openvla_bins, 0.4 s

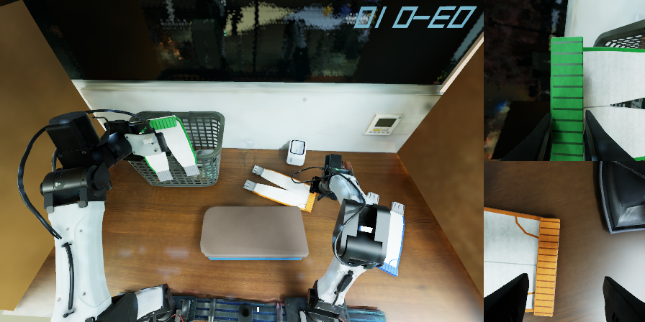R 349 132 896, 16 32 93, 92 28 -26, 65. L -255 -91 555, 29 -54 79, 12 84 53, 27. Camera 862, -2 -65 -76

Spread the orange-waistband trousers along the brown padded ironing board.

115 140 133 125 132 131 144 115 108 120 149 132 140 0
